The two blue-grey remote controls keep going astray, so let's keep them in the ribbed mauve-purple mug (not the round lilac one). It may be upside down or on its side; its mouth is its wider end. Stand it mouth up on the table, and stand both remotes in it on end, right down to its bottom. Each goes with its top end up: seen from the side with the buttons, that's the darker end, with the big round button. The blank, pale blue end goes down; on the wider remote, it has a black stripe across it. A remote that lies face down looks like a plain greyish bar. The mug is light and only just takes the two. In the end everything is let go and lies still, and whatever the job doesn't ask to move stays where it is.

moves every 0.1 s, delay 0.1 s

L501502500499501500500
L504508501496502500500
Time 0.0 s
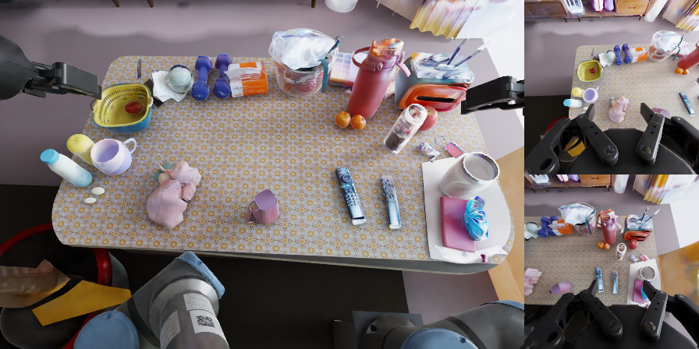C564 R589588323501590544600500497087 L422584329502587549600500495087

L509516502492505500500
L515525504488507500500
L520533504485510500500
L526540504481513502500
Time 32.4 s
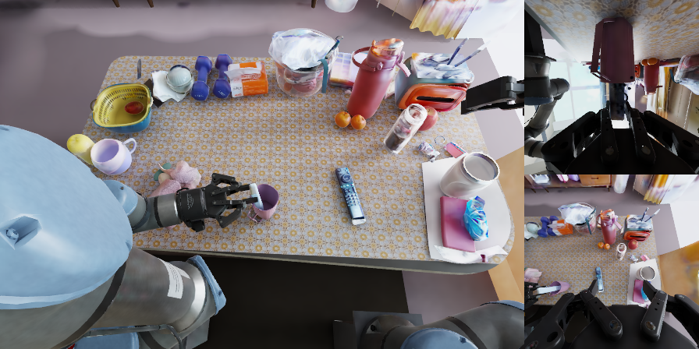C564 R589588323501590544600500497087 L494651313597504523477500597030

L500503500
L500503500
L500503500
L501503499
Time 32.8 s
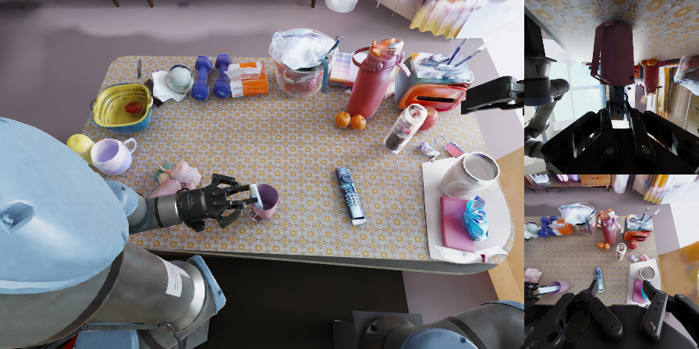C564 R589588323501590544600500497087 L494652313597504523477500597030

L501503499
L501503499
L500502500
L500502500
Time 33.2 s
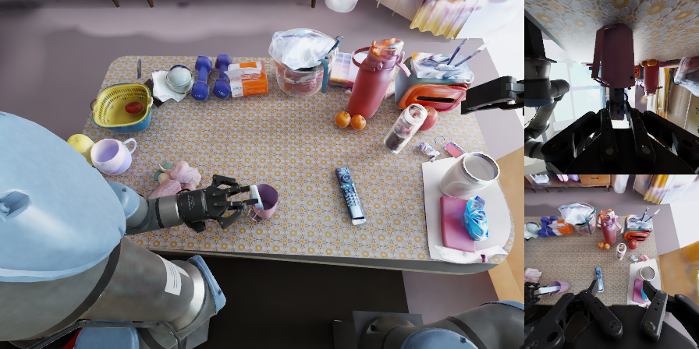C564 R589588323501590544600500497087 L494653313597504523477500597030

hold
L500502500500500499540
L500501500500500499540
L500501500500500499540
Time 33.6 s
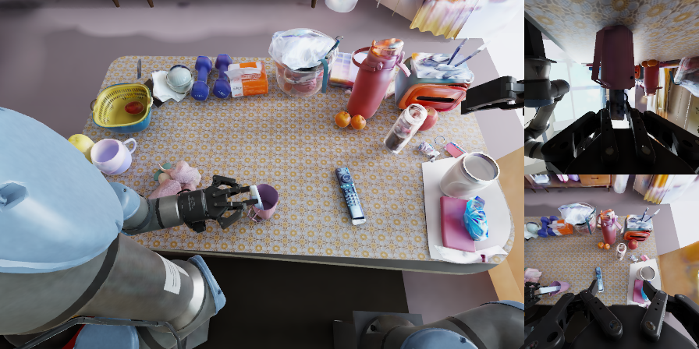C564 R589588323501590544600500497087 L494654313597503523477500597036

L500500500500500500540
L500500500500500500532
L500500500500500500520
L500500500500500500508
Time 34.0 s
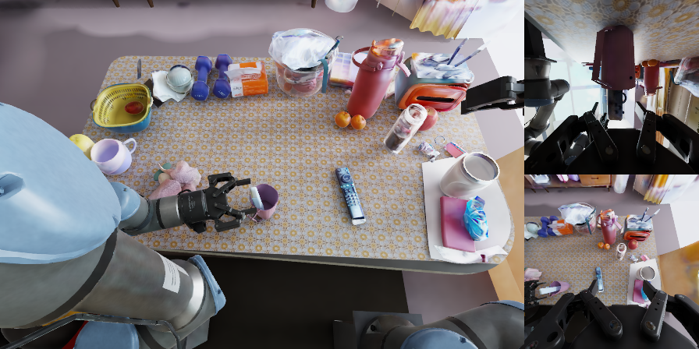C564 R589588323501590544600500497087 L494654313597503523477500597076

hold
hold
L495494500
L484479498
L474466495
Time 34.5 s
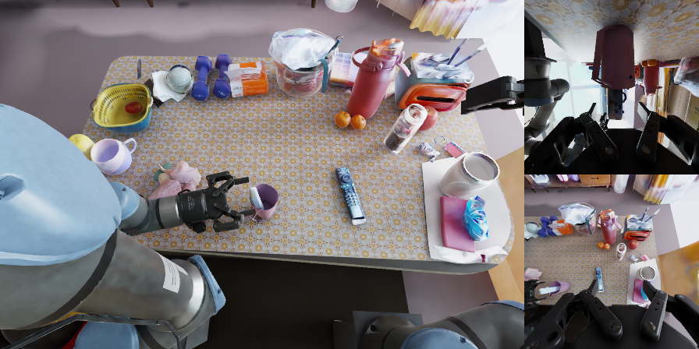C564 R589588323501590544600500497087 L492652312597503523477500597080

L476467494
L488482496
L497495499
hold
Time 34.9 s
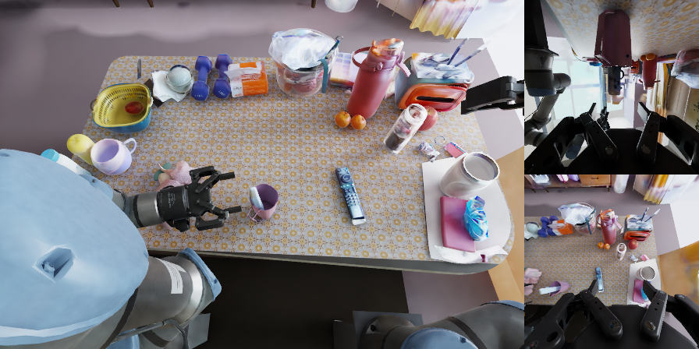C564 R589588323501590544600500497087 L486643311597503523477500597080

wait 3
R498504503499500500500
R493514510495498500500
R484530521490497499500
R477547530484495498500
R470562534480494498500
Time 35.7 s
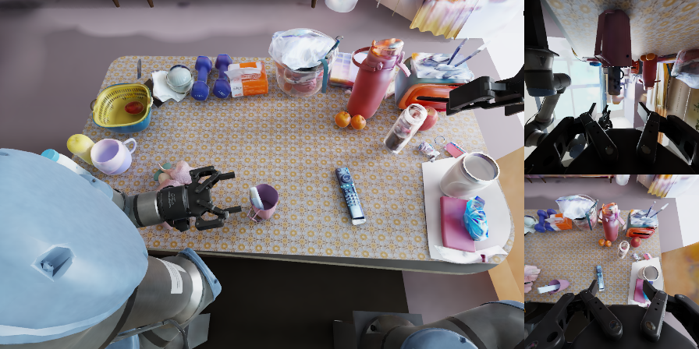C564 R585597329501594534600499500087 L486643311597503523477500597080

R467576535476493498500
R464588531474493498500
R464596526472494498500
R465599518472494499500
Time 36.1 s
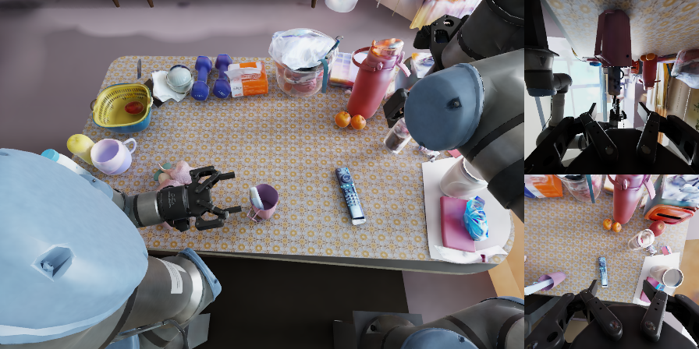C564 R574623339502600508600497508087 L486643311597503523477500597080

R469599510473495499500
R473595501475495498500
R478586495478496498500
R482573492481497498500
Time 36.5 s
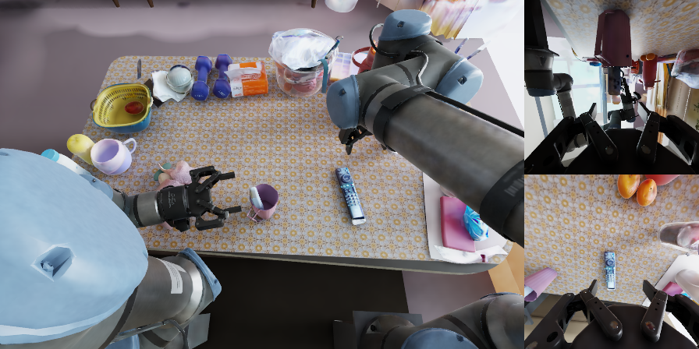C564 R563658342505597475599499515087 L486643311597503523477500597080

R487556491485498499500
R492535493491499499500
R497515496496500500500
R499504499
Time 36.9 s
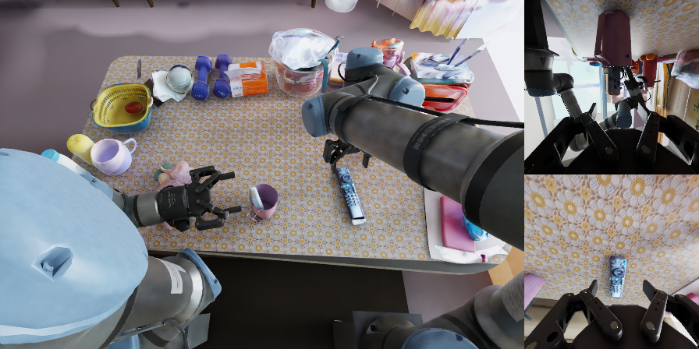C564 R559677339508591459598500517087 L486643311597503523477500597080

hold
hold
hold
R500506500500499500471
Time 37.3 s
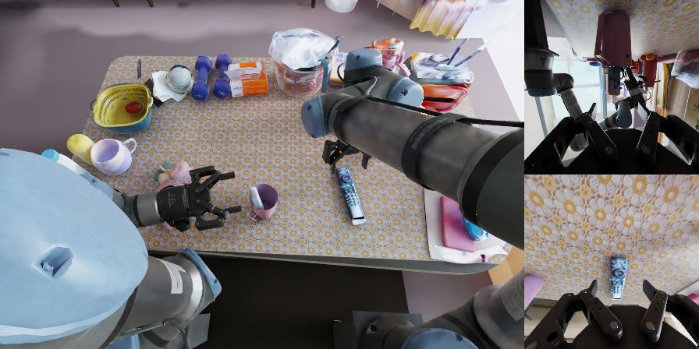C564 R559677339507591459599500517087 L486643311597503523477500597080

R500512499500499500472
R500517498500499500472
R500517498500499500488
R500517499
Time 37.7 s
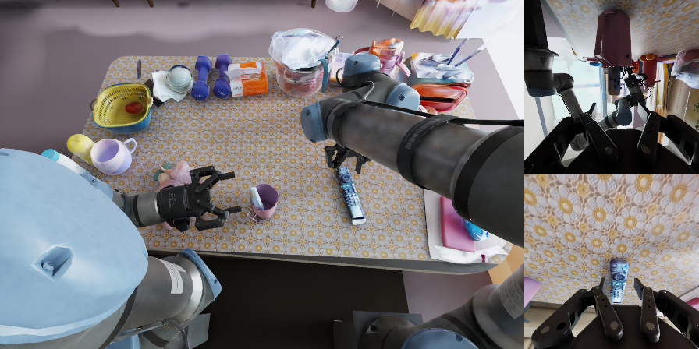C564 R559681338508591459598500518059 L486643311597503523477500597080

R500511499
R500509499
R500509499
R500508500
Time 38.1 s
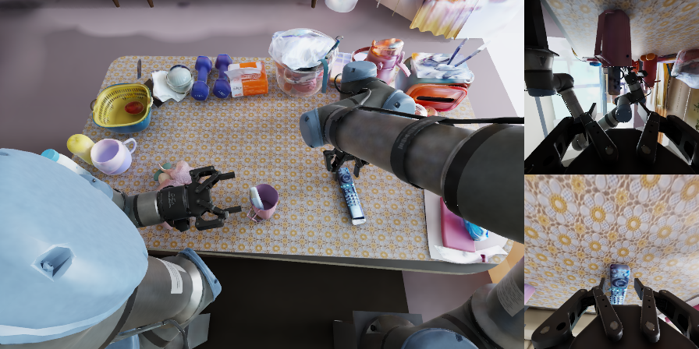C564 R559686338508591459598500518059 L486643311597503523477500597080

R500505500
R500501500500500500460
R500501500500500500460
R500501500500500500460
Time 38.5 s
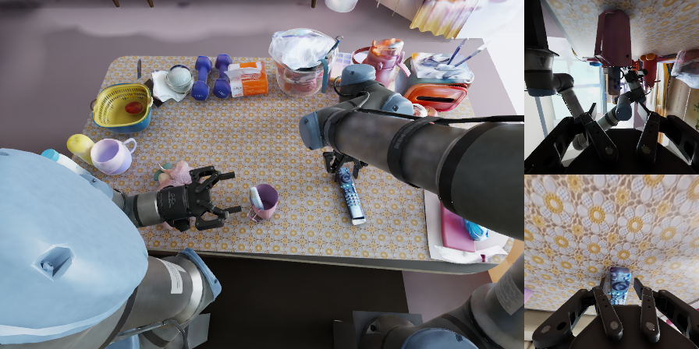C564 R559687338508591459598500518043 L486643311597503523477500597080

R500501500500500500460
R500501500500500500461
R500500500500500500461
R500500500500500500461
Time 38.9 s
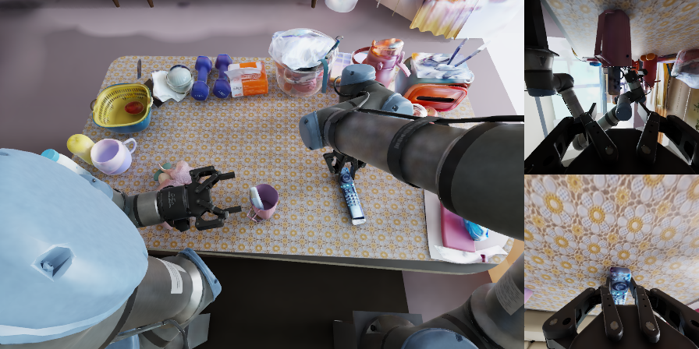C564 R559687338508591459598500518039 L486643311597503523477500597080

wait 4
R500494500
R500488500
R500489500
R499488501501498504490
R499486501502497507490
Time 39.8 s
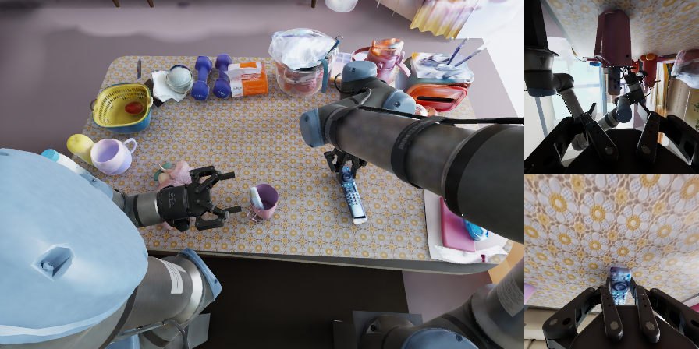C564 R559684338507591459598501519039 L486643311597503523477500597080

R499482501503495509490
R500488500502497506490
R500488500502497507490
R500486500502497508490
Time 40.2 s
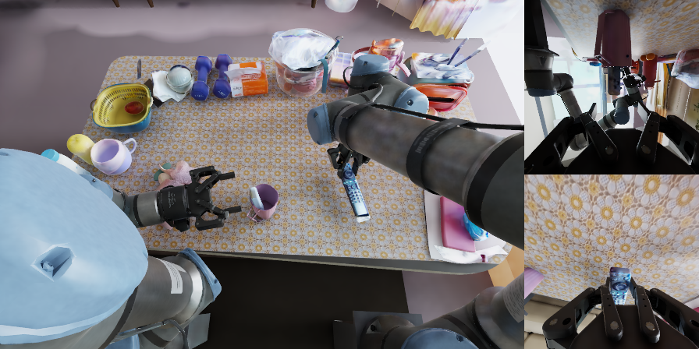C564 R559680338501592461597509523039 L486643311597503523477500597080

R500482501503495511490
R499486501503496508490
R500487500503496508490
R499485500503496508490
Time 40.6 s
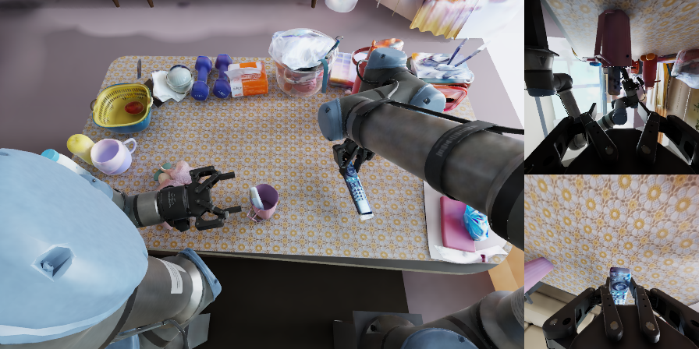C564 R558675338493593464594519529039 L486643311597503523477500597080

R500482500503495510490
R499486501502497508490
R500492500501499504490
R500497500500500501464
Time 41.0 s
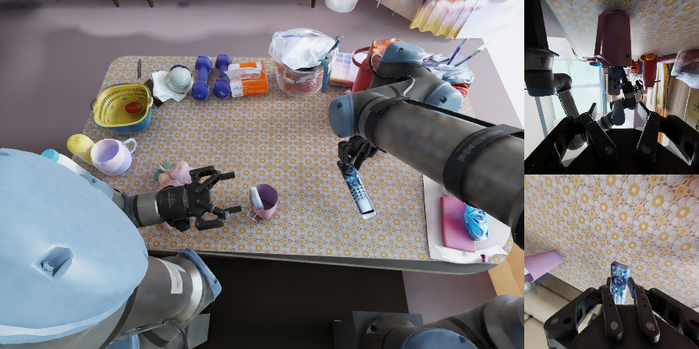C564 R558670338485593465590527533033 L486643311597503523477500597080

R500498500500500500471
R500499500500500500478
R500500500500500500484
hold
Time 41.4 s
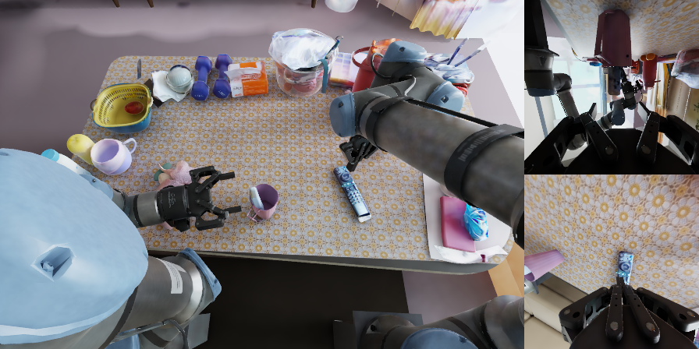C564 R558670338485593465590527533001 L486643311597503523477500597080

hold
hold
R500506501499500495540
R501512501498500489540
R500511501498500490540
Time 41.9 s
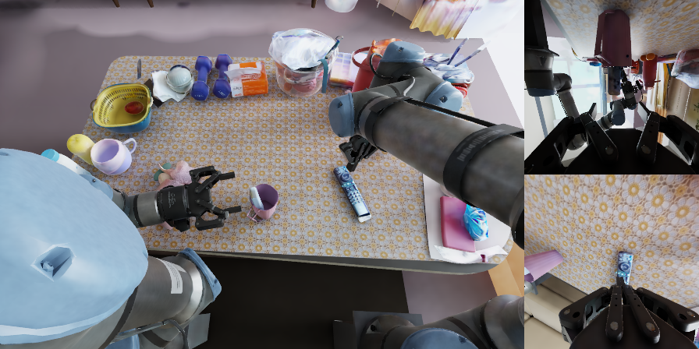C564 R558672338490593464592523533014 L486643311597503523477500597080

R500511501498500490540
R500511502498500490532
R500512501498500490520
R501510501498500491508
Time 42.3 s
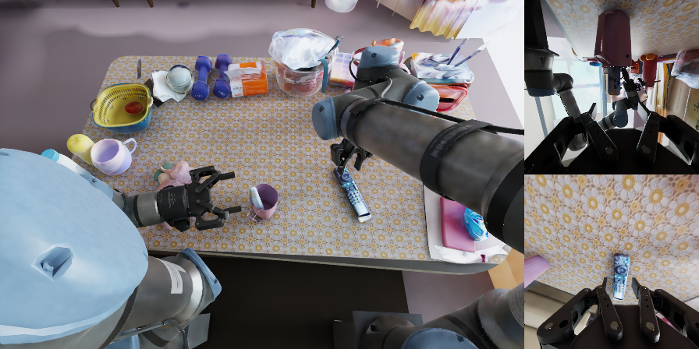C564 R558675339501593463594513533054 L486643311597503523477500597080

R501510501498500491500
R500511501498500490500
R500508501498500494500
R500507500499500497500
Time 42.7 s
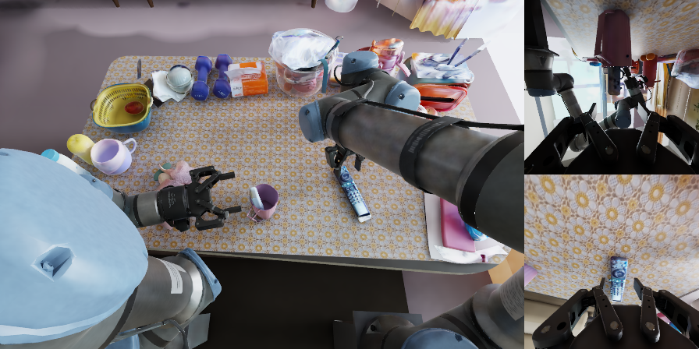C564 R559679339511591461594503533058 L486643311597503523477500597080

R500507500
R500509499
R500508500
R500508500499500499500
